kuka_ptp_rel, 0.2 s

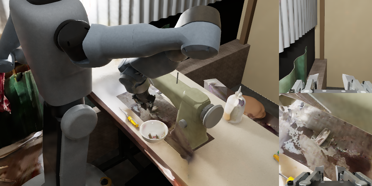R joints -123 -35 49 143 109 -3 45, 283 -173 73, 37 17 -91, 46 -89 2, 20. L joints 81 -62 -24 -117 -28 11 -21, 514 286 133, 98 7 -21, 7 -100 0, 42. Camera -339 -950 909, 48 64 -60, 80 -59 0

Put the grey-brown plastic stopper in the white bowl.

R: PTP_REL {A1 -13.39, A2 -6.32, A3 8.35, A4 -1.03, A5 -0.86, A6 15.32, A7 12.29}
R: GRIP(30.7)
L: GRIP(42.1)
